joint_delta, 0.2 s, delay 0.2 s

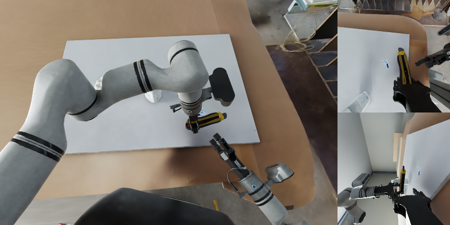R joints -22 120 -88 -80 -63 -69 152, 318 -118 147, 69 72 -2, 2 -5 -100, 63. L joints -89 -99 122 59 102 88 -173, 365 -34 151, 6 -16 -99, -94 -34 0, 43. Camera 132 7 721, 41 9 -91, 21 -98 0

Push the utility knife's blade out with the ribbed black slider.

R488508479498513515507500 L500500500500500500500457
